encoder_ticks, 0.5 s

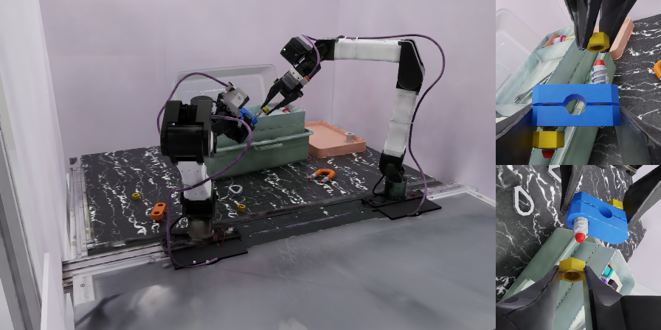R joints 43 85 85 -52 -40 -101, 228 19 265, -9 79 -61, 41 59 70, 22. L joints -22 50 14 49 43 20, 229 95 241, 40 -90 17, -77 -42 -48, 70. Camera -919 553 583, 86 -35 -37, -38 -93 0
2534,3011,3012,1457,1590,899,22,1795,2612,2211,2601,2539,2274,70

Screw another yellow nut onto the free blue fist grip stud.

2543,3007,2997,1484,1573,897,0,1785,2619,2216,2602,2524,2266,28
